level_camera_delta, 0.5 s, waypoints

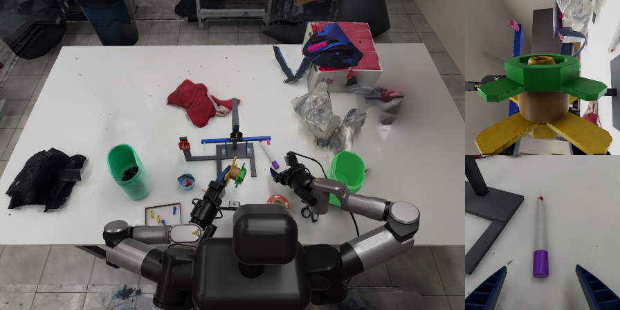R 201 1108 594, -36 56 74, 90 1 43, 80. L -26 995 516, 48 -14 87, 8 99 12, 44. Camera 1157, -1 86 51, 100 1 0

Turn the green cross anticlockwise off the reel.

R501491497500499500499 L501500500500501499476
